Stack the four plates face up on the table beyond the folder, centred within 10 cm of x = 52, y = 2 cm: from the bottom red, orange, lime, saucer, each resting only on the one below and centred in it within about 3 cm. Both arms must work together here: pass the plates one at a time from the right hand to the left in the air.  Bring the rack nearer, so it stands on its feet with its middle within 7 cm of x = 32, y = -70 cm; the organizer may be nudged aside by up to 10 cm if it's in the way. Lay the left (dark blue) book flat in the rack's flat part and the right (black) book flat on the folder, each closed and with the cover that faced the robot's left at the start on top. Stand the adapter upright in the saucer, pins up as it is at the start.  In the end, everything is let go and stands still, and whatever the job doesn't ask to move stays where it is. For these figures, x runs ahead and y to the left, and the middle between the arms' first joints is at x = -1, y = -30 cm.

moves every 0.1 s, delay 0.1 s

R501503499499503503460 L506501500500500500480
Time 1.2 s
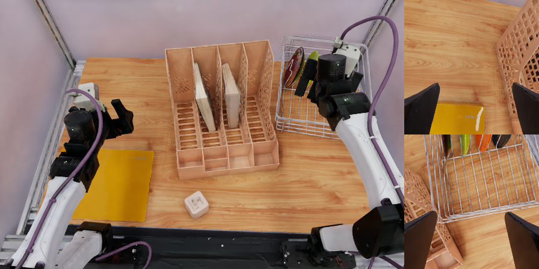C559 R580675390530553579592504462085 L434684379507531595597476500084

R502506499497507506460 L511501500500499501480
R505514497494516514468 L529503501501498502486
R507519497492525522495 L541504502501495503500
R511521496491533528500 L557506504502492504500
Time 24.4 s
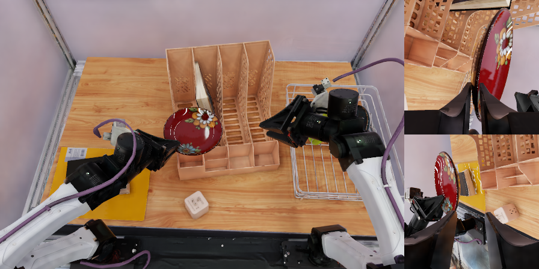C559 R539673359437549560555583491037 L473685355538548579535413535006

R574541518491496460500 L436532510497497504494
R578543518491497458500 L443535513496499504494
R581537517495498456500 L448535518496501504494
R583532520496498456500 L454533529498501503494
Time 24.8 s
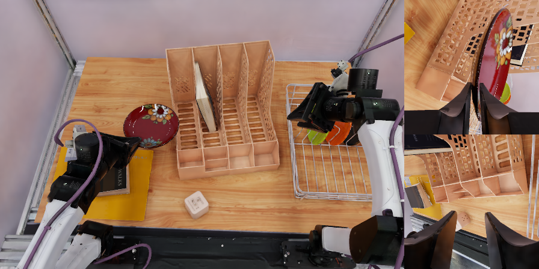C559 R561680370459571558581558487037 L445694363519550584529415544006

R586532523496500455500 L458529540500500502494
R588531526496501455500 L467528550502499501494
R589530528496502455500 L471524556504498502494
R585524529498502458500 L476520563506496502494
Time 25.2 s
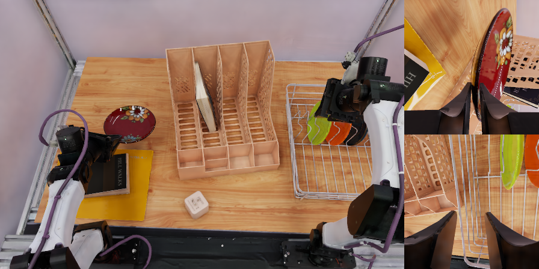C559 R584689378490583555597521486037 L429709374509559580525421555006

R579518530500502461500 L477513570509493503494
R563511524501502469500 L477509577509490504494
R548506518501502476500 L477502585511488504494
R531504510501501485500 L480495584512488504494
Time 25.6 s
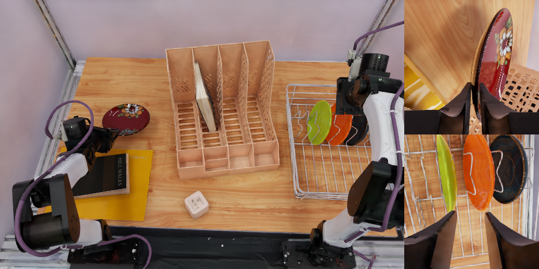C559 R603694386518582555598487486037 L421723390501563578522424561006

R520504504500501491500 L485495579512489503494
R513505500499502495500 L491493559510491502494
R509507498498502497500 L494493544508493501494
R507508497497502499500 L498489528506496500494
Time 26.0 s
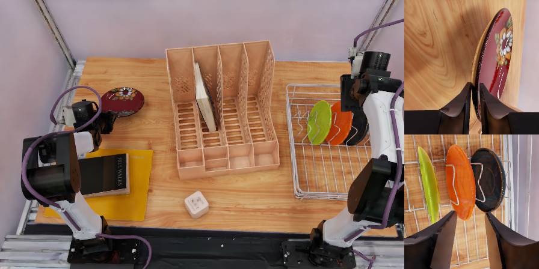C559 R608693388526578557597478486037 L416728409490559580519422560006

R506509497497502499500 L501487520506499500494
R505509497498502500500 L503487515505500500494
R504508497 L505488512504501500494
R502505497 L505490511503501499494
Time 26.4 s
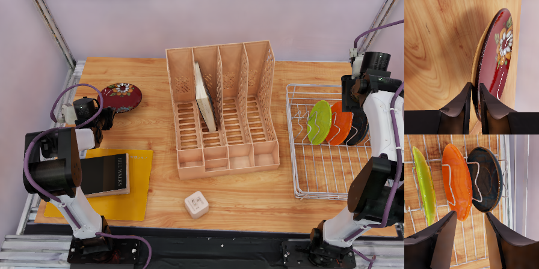C559 R609694388527579556596477485037 L415727412487557581517421558006

R500502499 L506490511503502499494
L506491509503502499494
L505496505
L504500501
